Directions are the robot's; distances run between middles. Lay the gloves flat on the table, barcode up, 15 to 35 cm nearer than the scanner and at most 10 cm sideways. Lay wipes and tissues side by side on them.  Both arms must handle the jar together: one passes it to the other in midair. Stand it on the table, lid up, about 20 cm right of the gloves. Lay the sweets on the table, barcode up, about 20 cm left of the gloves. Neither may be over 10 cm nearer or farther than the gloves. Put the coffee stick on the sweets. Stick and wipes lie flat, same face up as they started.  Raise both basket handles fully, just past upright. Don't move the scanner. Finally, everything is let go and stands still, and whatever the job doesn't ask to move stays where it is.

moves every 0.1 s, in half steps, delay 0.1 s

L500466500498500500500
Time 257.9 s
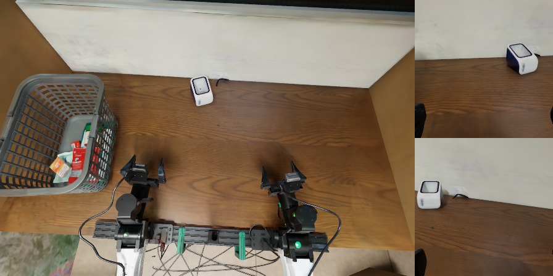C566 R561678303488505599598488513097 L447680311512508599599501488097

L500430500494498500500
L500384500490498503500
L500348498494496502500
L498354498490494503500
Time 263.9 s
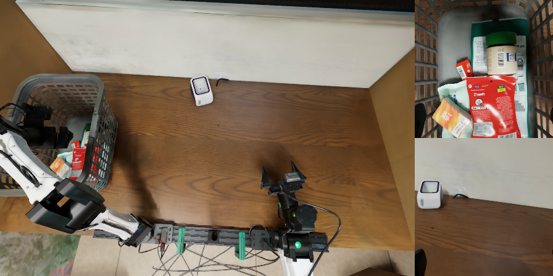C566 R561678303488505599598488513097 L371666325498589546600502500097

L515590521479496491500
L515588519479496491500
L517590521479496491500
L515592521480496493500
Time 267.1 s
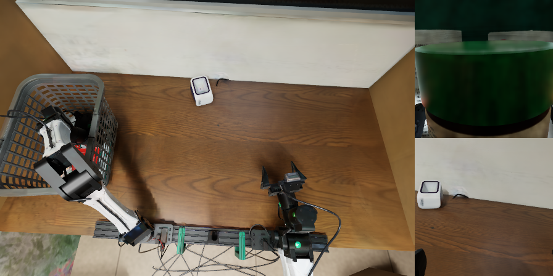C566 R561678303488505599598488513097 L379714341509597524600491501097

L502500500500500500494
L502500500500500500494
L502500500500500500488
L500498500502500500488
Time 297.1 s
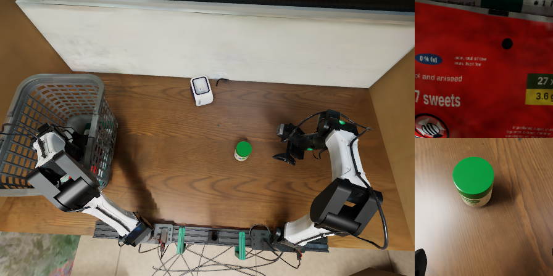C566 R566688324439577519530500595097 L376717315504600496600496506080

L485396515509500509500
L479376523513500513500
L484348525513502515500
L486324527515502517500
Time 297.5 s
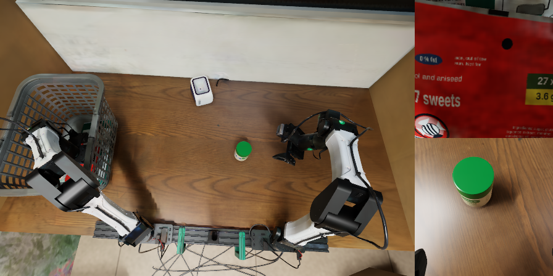C566 R566688324439577519530500595097 L378707313509599491599492506080

L482362525517500519500
L488362527524502524500
L501350518526502526500
L501316522536502536500
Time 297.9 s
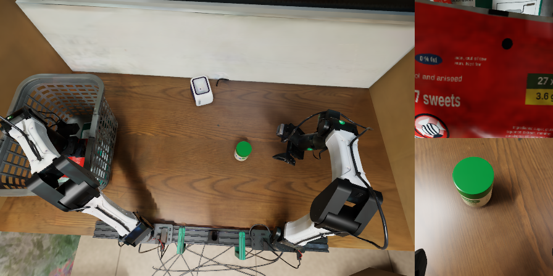C566 R566688324439577519530500595097 L376692315507600493600494506080

L501346520536502534500
L505338514541502537500
L511342509543502539500
L515330511549502545500
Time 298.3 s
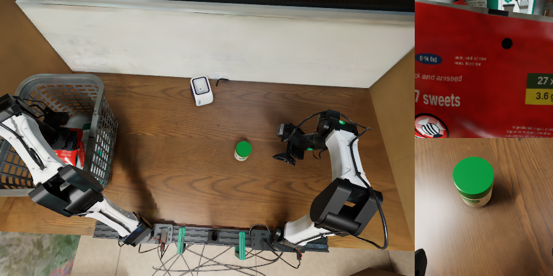C566 R566688324439577519530500595097 L376674318494600506600505505080

L514356507541500537500
L520350507542500535500
L525346508545500537500
L533334512546502535500
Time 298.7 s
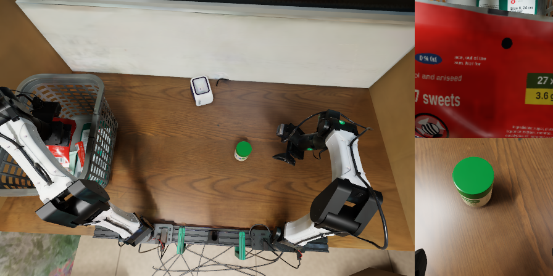C566 R566688324439577519530500595097 L377658320480596522598519506080

L532356504538502530500
L538358499536500524500
L550368501538500522500
L559360510544502523500
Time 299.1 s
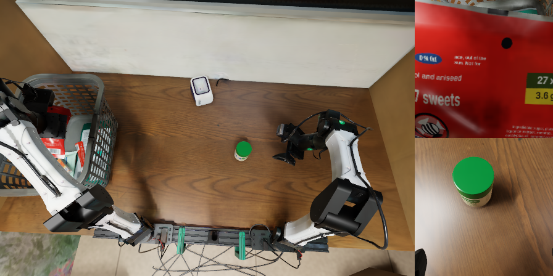C566 R566688324439577519530500595097 L380643323471589535596528508080

L573368511543504519500
L583364509545504515500
L591378506545504509500
L596394502542502503500
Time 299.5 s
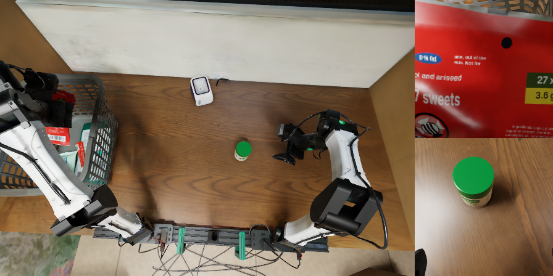C566 R566688324439577519530500595097 L390631329469582548595531508080

L576412493536500502500
L578428495532502496500
L582440497528502492500
L578448497524504492500
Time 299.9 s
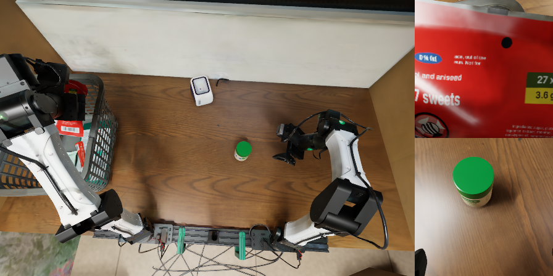C566 R566688324439577519530500595097 L402625332473577557596528508080

L578462495519502489500
L580474495515502485500
L565472490513502487500
L561482490509500487500
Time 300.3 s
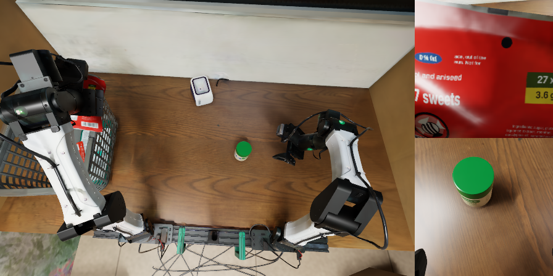C566 R566688324439577519530500595097 L413627336481578559598521504080

L563498490505500486500
L557498488505502488500
L549504487503500490500
L549508489501500490500
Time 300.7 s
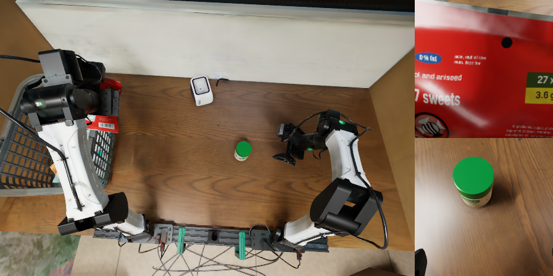C566 R566688324439577519530500595097 L422633338488583554599513502080

L547508487501502492500
L541516487495500492500
L537524488489500493500
L535528488487500493500
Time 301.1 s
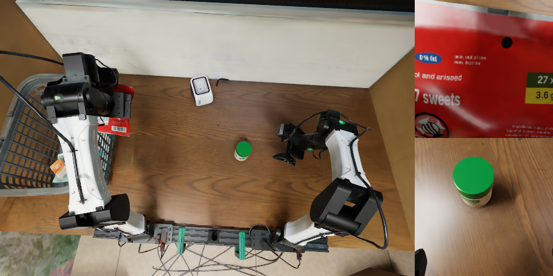C566 R566688324439577519530500595097 L429641339493588547600508499080

L530548494480500493500
L524560496474498494500
L522558497476498494500
L520558495476498496500
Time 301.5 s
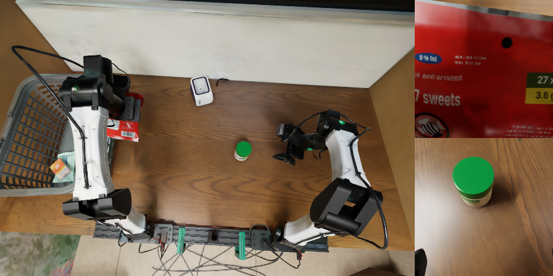C566 R566688324439577519530500595097 L433653339497595532600504498080

L520558493478500497500
L520562493476500498500
L514536495486500499500
L510538495486500499500
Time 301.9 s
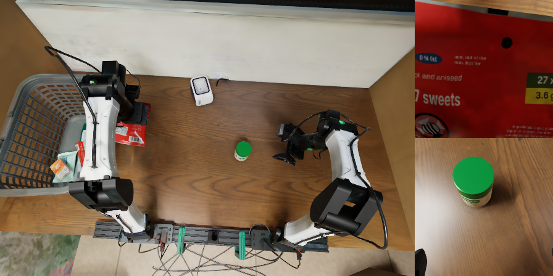C566 R566688324439577519530500595097 L436666338499599515600501497080

L510544493484500499500
L512562495478500499500
L512544497484500499500
L512544499494500500500
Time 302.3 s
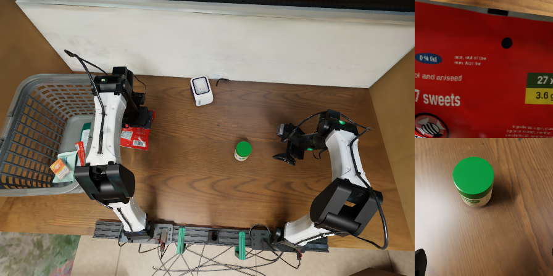C566 R566688324439577519530500595097 L437677338500600500600500497080

L512544501502500500500
L512556499502502500500
L510536497
L512536497
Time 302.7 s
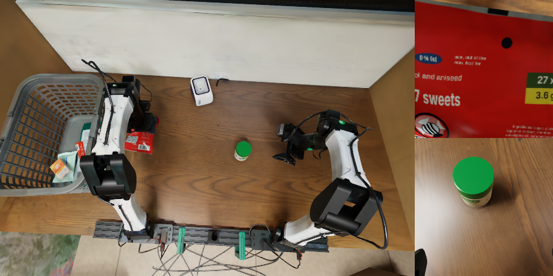C566 R566688324439577519530500595097 L438690338500600495600499496080

L512544501508500501500
L514556499506500502500
L512536499506500500500
L510538499506500500500
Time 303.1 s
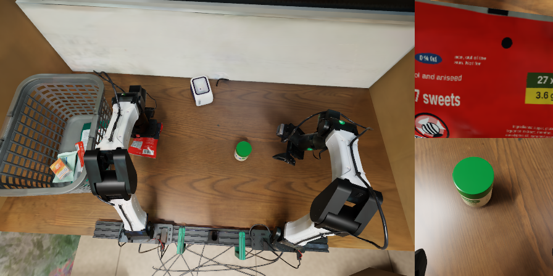C566 R566688324439577519530500595097 L439701338500600495600499496080

L510548505506502500500
L514560501
L514560499
L510548499
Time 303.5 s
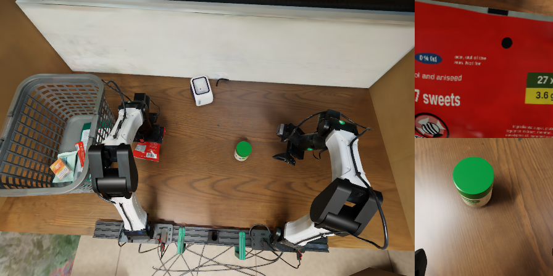C566 R566688324439577519530500595097 L440713338500600496600500495079

L508534503
L508522505506500500500
L508516505506500500500
L506510506
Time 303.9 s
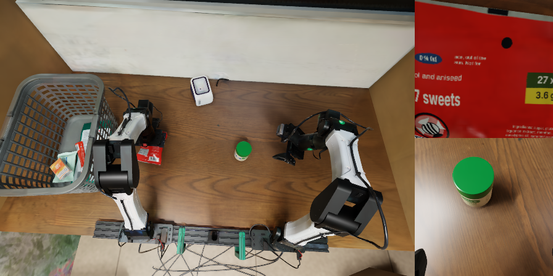C566 R566688324439577519530500595097 L440722337500600495600499495079

L506508506
L507504508506500500500
L507502508506500500500
L507502508506500500500
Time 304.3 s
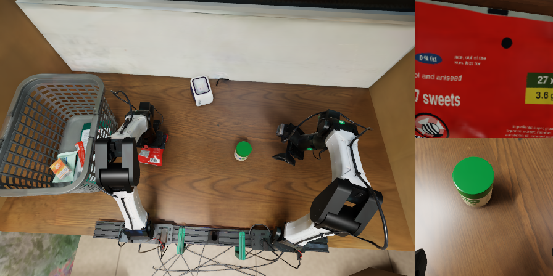C566 R566688324439577519530500595097 L440726337500600495600499495079

L507504508
L507500508
L507500508
L507500508
L506500506
L506500506
L506500506
L506500506
L506500506
L506500506
L506500506
L506500506
L506500506
L507500508
L506500506
L506500506506500500519
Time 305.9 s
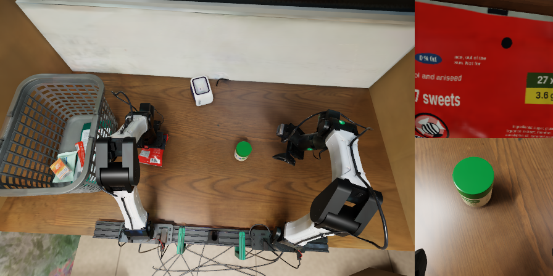C566 R566688324439577519530500595097 L440727337500600495600499495079

L506500506506500500519
L506500504504500500510
L508500497
L508500497
